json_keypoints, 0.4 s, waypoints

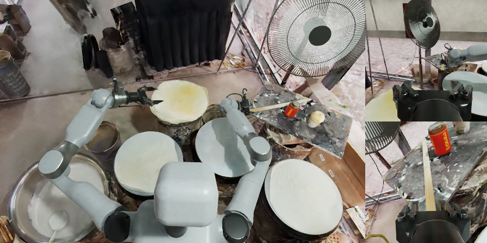R 772 -449 832, 42 -66 -62, -90 -23 -37, 43. L 649 126 1095, 40 -85 -34, -90 -43 0, 87. Camera -127 -36 2014, 55 3 -83, 4 -100 -1
{"right": {"points": [721.6, -370.1, 906.5, 800.7, -441.9, 843.2, 743.6, -456.3, 819.9]}, "left": {"points": [601.2, 228.4, 1136.2, 601.1, 103.6, 1095.1, 697.8, 149.2, 1095.4]}}

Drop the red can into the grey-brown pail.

{"right": {"points": [710.5, -362.8, 946.6, 794.4, -433.2, 885.6, 729.1, -450.7, 859.1]}, "left": {"points": [601.4, 228.5, 1136.3, 600.8, 103.6, 1095.2, 698.3, 149.5, 1095.4]}}
